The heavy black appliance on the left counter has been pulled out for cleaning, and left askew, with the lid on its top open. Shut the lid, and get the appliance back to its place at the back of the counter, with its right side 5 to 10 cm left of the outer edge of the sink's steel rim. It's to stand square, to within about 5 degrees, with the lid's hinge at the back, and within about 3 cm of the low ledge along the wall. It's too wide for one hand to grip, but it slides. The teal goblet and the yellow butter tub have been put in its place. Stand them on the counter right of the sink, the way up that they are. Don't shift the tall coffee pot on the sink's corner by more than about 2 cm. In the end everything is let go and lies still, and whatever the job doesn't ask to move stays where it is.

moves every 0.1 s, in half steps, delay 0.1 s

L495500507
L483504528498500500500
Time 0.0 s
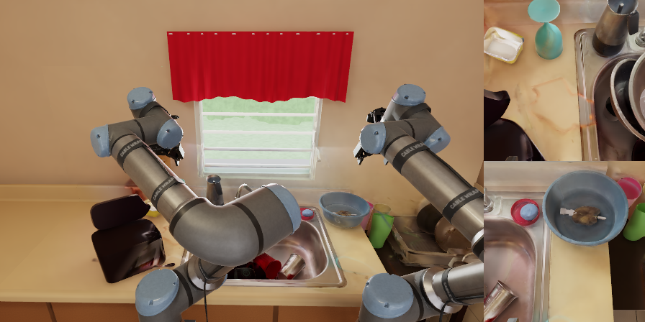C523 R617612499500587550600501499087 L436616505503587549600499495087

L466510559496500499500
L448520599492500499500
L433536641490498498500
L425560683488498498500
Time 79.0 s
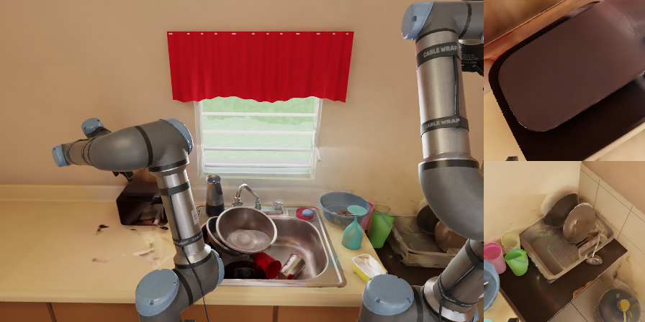C523 R667543477538582543575500434087 L370662568516592537580510441087

L409578563501580508500
L414584557503580507500
L417588554503580505500
L422592548506578503500
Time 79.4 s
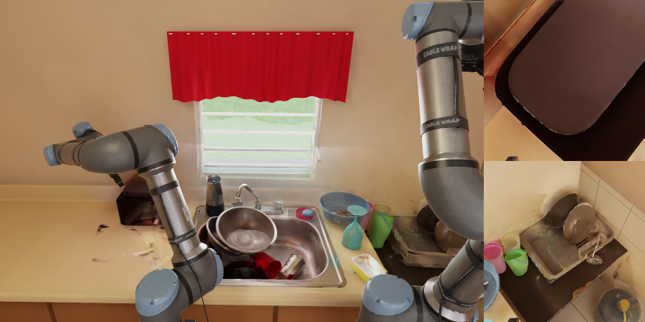C523 R667543477538582543575500434087 L360671575524592530556512418087

L428592543506576503500
L434592536508572501500
L440590531508566499500
L447586526510562500500
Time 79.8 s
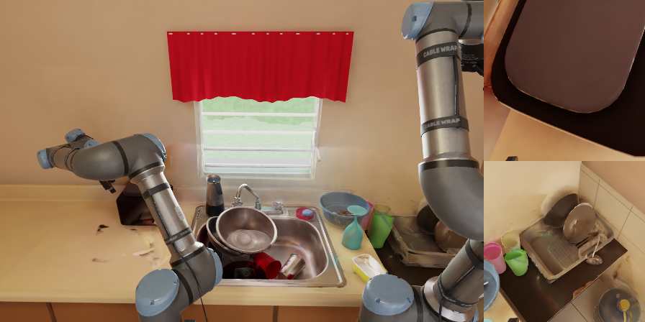C523 R667543477538582543575500434087 L352682580531592523528515405087

L454580521511554498500
L461572516511548498500
L468562513509540497500
L474550508507532497500
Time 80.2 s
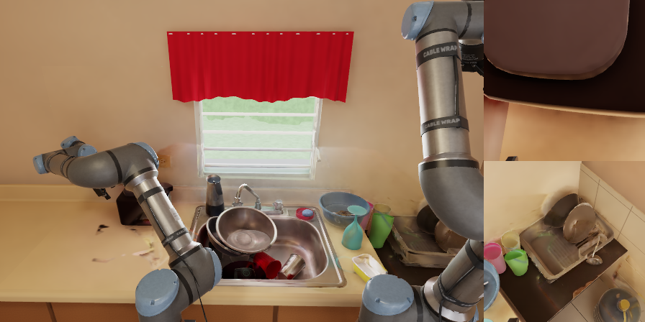C523 R667543477538582543575500434087 L347691583537591519506519402087

L481538505504524499500
L488526502502516498500
L492516501502508498500
L494510499
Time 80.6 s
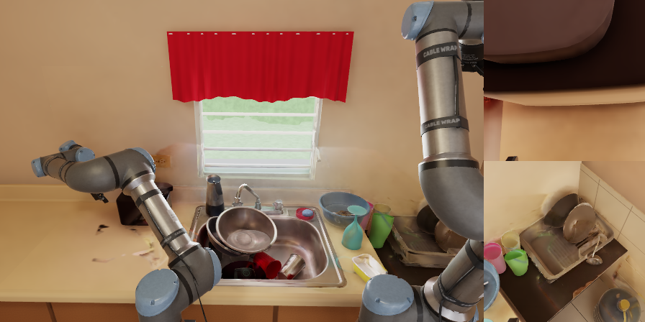C523 R667543477538582543575500434087 L345695584539590517497520402087

L494506499
L496504499
L496504499
L496502499
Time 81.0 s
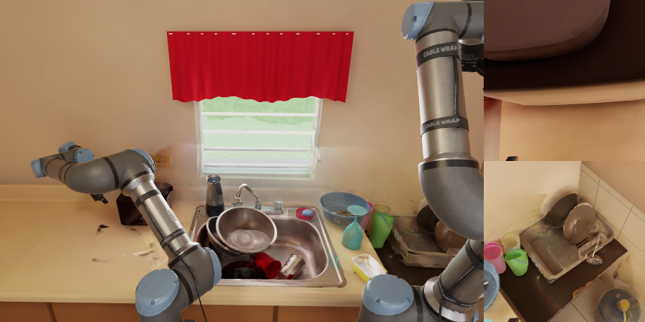C523 R667543477538582543575500434087 L345695584540590518496521402087

hold
hold
hold
hold
